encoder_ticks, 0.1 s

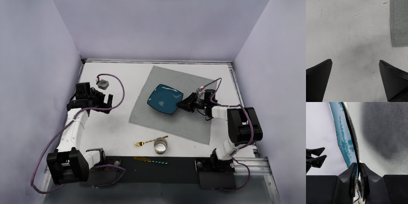R joints 6 95 38 18 -46 59, 331 -127 92, 47 77 -44, -21 -39 -90, 4. L joints 7 64 51 -39 17 20, 282 301 159, 63 -23 -75, -32 -95 2, 82. Camera -178 33 962, 52 0 -86, 1 -100 1
2112,3128,2475,2258,1530,2718,4,2125,2774,2627,1608,2247,2271,82

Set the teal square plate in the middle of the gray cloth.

2025,3208,2629,1989,1364,2491,0,2125,2774,2627,1608,2247,2271,82
